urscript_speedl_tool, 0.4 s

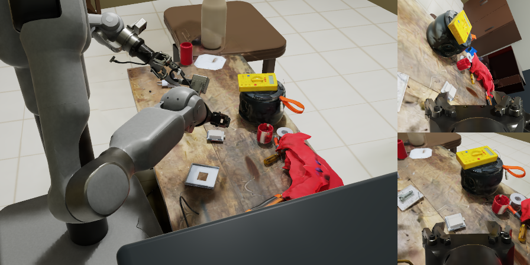R 51 777 1039, 30 66 68, 92 -2 -39, 79. L -56 733 1201, 81 45 -38, 20 -82 -53, 84. Camera 908, 0 62 78, 100 0 0

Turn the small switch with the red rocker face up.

speedl(in_tool([-0.018, -0.029, 0.099, 0.18, -0.03, -0.16]), a=5) # right
rq_move(27) # right
speedl(in_tool([-0.017, 0.012, 0.075, -0.23, -0.06, -0.38]), a=5) # left
rq_move(13) # left
